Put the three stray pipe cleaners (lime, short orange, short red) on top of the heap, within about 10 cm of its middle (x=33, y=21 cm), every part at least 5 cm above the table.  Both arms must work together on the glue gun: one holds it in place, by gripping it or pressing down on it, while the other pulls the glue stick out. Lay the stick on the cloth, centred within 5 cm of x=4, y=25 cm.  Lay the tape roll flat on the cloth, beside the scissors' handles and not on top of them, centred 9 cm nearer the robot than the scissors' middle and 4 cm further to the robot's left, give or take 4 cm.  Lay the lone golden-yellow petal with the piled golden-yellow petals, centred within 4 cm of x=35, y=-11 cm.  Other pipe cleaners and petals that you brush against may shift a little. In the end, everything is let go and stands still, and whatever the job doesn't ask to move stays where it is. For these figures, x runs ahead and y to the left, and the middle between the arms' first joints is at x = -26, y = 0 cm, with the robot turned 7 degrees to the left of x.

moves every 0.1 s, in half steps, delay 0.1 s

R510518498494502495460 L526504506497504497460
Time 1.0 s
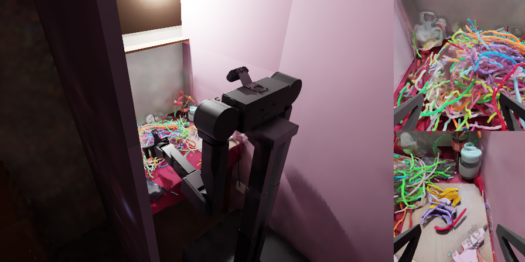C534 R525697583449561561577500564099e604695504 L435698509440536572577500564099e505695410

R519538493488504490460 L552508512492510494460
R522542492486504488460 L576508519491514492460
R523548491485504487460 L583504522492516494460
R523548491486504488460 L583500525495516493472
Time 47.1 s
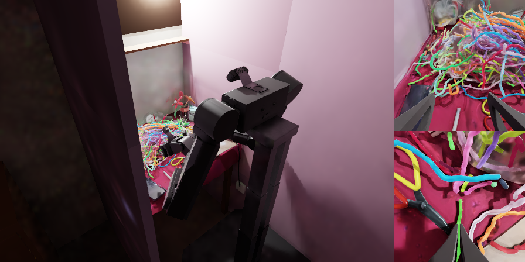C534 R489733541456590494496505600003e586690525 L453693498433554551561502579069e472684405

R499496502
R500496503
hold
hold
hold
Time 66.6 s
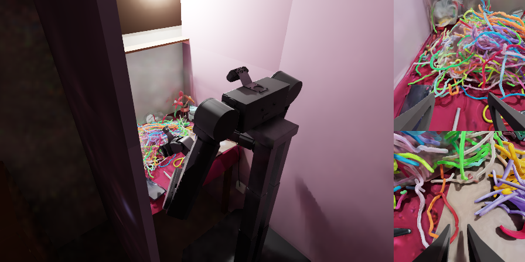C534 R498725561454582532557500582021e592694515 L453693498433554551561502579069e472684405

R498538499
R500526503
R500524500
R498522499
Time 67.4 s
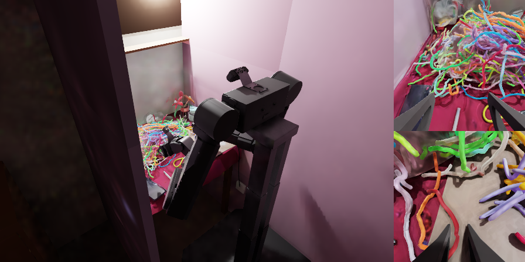C534 R497733562454583533558500582021e591694514 L453693498433554551561502579069e472684405

R500510497498500499495
R500510497497500497492
R503510497497500497493
R501510498500500497494
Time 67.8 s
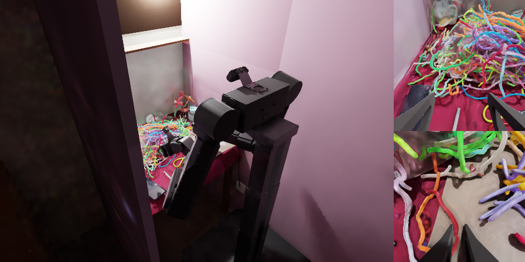C534 R497733562454583533559500581013e591694514 L453693498433554551561502579069e472684405

R501510496500500497495
R499510494497498497495
R499510492
R499510494
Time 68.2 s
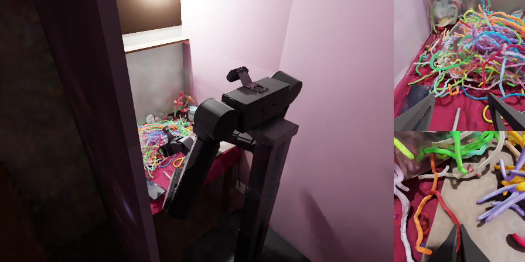C534 R497733562455583534559499581004e591694514 L453693498433554551561502579069e472684405

R501510493
R499496494498500499506
R500482497
R501464496
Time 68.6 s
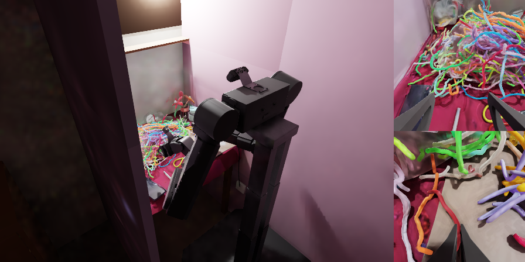C534 R497733562456583533559500581004e590694514 L453693498433554551561502579069e472684405

R501444498
R503420497507500511500
R506406492513500516500
R508432494510500513500
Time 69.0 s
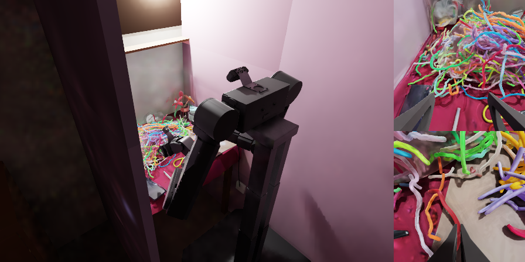C534 R498726560455584532559501581004e591694513 L453693498433554551561502579069e472684405

R506462502508498506500
R504478511506500502500
R504482511
R504482511
R504482511506500502500
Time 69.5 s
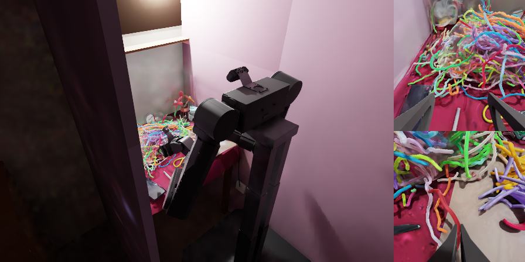C534 R498722558453582533559501581004e592695511 L453693498433554551561502579069e472684405

R504484511
R504490508
R502494504
hold
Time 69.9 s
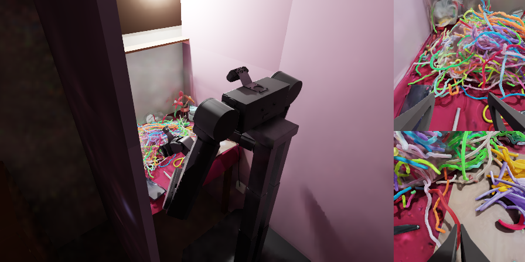C534 R499720559452581534559500581004e593695512 L453693498433554551561502579069e472684405

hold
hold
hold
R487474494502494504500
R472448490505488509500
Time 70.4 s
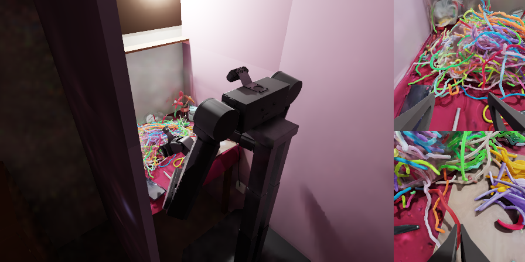C534 R499719559452581534558500581004e593694512 L453693498433554551561502579069e472684405

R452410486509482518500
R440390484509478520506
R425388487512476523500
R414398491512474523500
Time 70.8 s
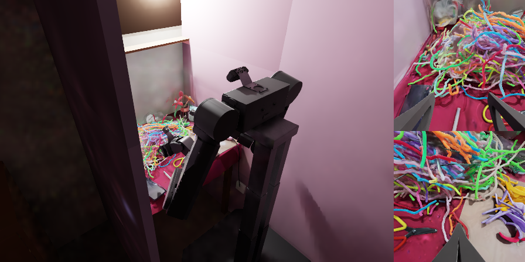C534 R491704556441574532547500588000e590694516 L453693498433554551561502579069e472684405

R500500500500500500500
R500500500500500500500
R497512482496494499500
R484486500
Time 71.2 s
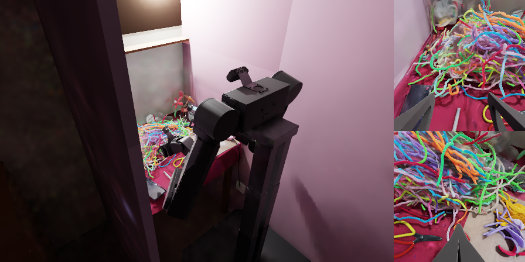C534 R486698555436570530542499591000e588692519 L453693498433554551561502579069e472684405

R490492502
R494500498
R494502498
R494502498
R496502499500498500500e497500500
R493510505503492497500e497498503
